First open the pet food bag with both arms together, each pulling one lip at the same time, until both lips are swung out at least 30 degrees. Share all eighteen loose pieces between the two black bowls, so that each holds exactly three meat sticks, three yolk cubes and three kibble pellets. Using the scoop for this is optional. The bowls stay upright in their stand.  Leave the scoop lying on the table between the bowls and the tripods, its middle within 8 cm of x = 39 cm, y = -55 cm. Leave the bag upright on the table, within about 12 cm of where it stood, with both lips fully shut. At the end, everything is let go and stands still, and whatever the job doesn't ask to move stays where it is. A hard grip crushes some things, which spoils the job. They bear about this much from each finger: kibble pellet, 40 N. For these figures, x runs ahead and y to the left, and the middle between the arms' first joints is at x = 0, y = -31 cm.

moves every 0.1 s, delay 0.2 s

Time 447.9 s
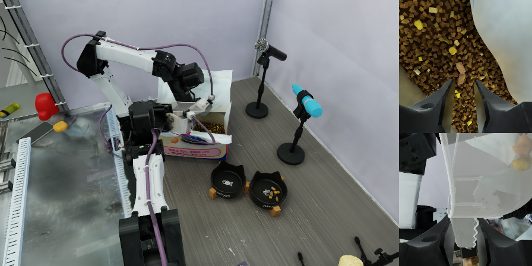C546 R464632406515518597512597480026 L491676427538588470441498419022

hold
hold
L503506499
L507511499
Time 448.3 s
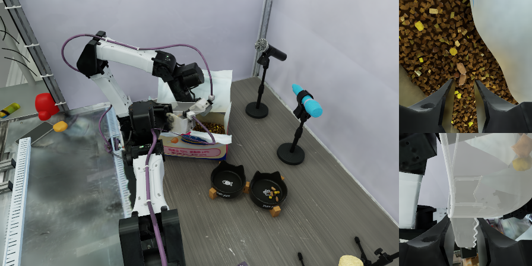C546 R464632406515518597512597480026 L491676427538588470441499419022

L509515499
L510515499
L509510499
L508507499
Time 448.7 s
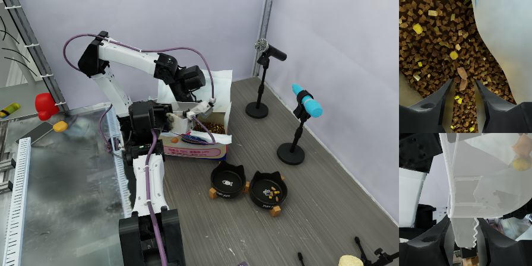C546 R464632406515518597512597480026 L492679427537588471441498420022

L506507499
L503509500
L502508500
L502506500
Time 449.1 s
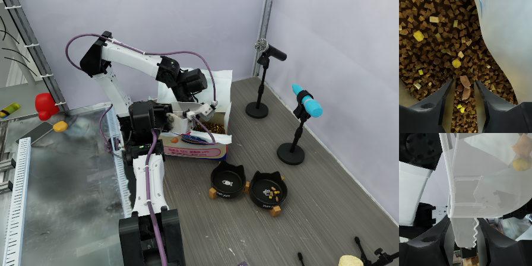C546 R464632406515518597512597480026 L493682427538588470441499420022

L502504500
L502504500
L501504500
L501503500
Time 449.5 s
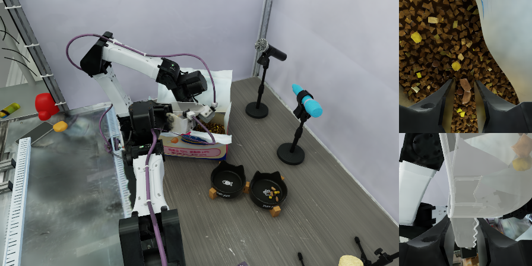C546 R464632406515518597512597480026 L494684427538588470441499420022

L501503500
L501503500
L500503500
L500502500
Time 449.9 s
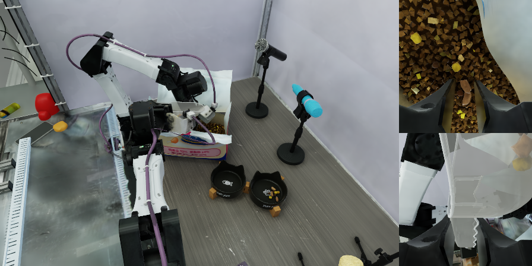C546 R464632406515518597512597480026 L494684427539587470441499420022

hold
hold
hold
L499502500
hold
L499502500
L499502500
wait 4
L499501500500499501490
L499501500500500501490
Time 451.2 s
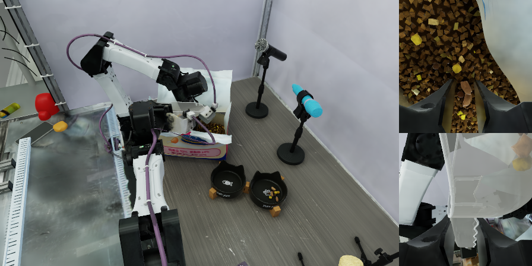C546 R464632406515518597512597480026 L494684427539587470441499420022

L499501501500500501486
L499501501500500501493
L499501501501499501489
L499501502501499501492
